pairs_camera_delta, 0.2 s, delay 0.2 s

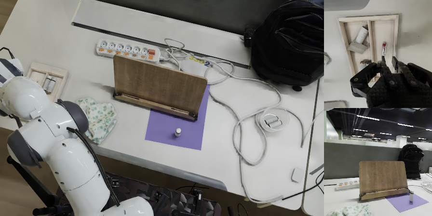R -635 -82 1323, -1 27 96, -95 -31 8, 26. Camera 1322, 0 -30 -96

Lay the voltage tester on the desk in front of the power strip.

position x=+2 y=+2 z=-1 rotation rx=-1.6 ry=+0.5 rz=+0.2 grip=+1
